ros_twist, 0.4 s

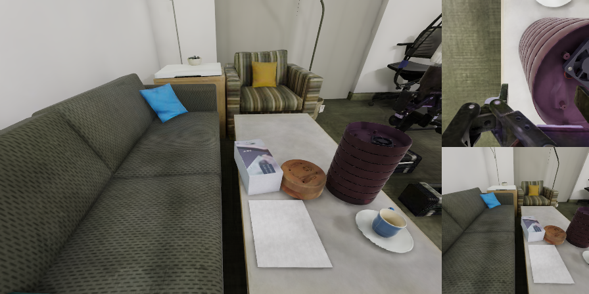R 641 -167 287, 2 5 -100, 19 98 5, 74. Camera 264 472 547, 82 -13 -55, -17 -98 -3

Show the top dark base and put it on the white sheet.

twist: {linear: {x: 0.009, y: -0.005, z: -0.006}, angular: {x: 0.01, y: 0.00, z: 0.00}}
gripper: {position: 0.074}
